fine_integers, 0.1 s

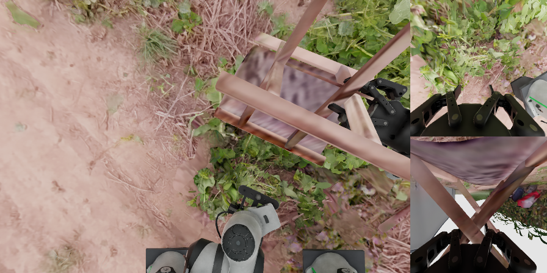R 580 -111 595, 54 84 0, -84 54 0, 55. L 244 3 224, -9 -25 -96, -39 -88 27, 76. Camera 487 145 1055, 3 3 -100, -1 -100 -3
57981,-11099,59478,-7850,14207,7819,5543,24449,250,22396,28111,-5853,-529,7579

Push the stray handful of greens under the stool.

57607,-11080,59500,-7846,14217,7818,1569,24324,-4035,21369,28126,-8147,-542,7628
